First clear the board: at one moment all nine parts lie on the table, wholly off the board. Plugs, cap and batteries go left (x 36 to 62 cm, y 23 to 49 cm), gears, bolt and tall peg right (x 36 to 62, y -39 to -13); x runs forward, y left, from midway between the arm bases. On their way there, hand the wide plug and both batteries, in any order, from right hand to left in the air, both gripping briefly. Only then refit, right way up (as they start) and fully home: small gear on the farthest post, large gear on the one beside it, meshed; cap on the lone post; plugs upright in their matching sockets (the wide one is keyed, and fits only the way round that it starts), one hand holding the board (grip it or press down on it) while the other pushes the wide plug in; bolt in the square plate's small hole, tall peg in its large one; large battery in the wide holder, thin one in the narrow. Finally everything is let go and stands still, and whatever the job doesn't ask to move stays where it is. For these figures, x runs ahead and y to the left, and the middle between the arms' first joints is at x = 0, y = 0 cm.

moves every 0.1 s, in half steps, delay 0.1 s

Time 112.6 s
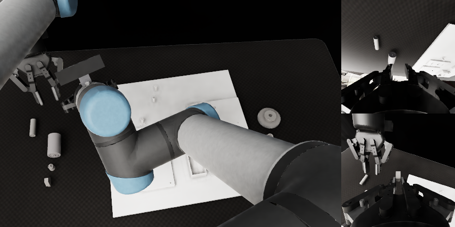C560 R446656355463571560586500552012 L424660357526576441592499539030

L599420568487472494500
L571444547489480495500
L534478522494490497500
L509500507
L500508500
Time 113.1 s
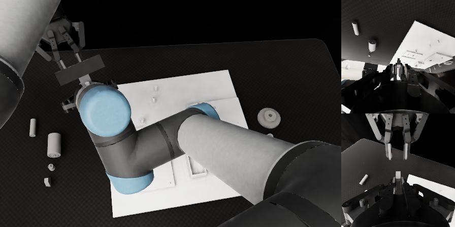C560 R446656355463571560586500552012 L438648366537571440586499552030

L500504502
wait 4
L507514489
L520538466498502500500
L525546457
L518528470
